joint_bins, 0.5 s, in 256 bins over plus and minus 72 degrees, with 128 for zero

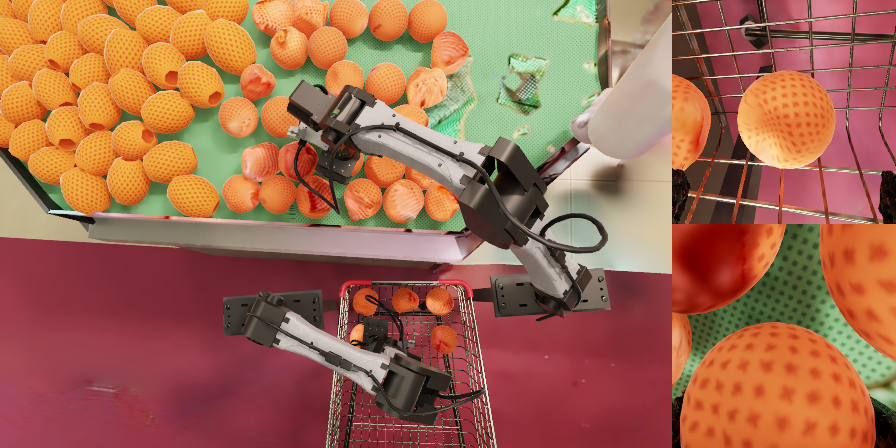R joints 51 129 112 -64 -1 -10, 296 98 60, 8 13 -99, 87 -49 0, 76. L joints -118 180 68 12 1 -17, -105 100 -375, 5 18 -98, -98 20 -1, 93. Camera 15 30 896, 17 11 -98, -7 -99 -12

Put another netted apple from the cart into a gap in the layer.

130 118 124 130 127 128 216 126 148 147 128 128 128 255
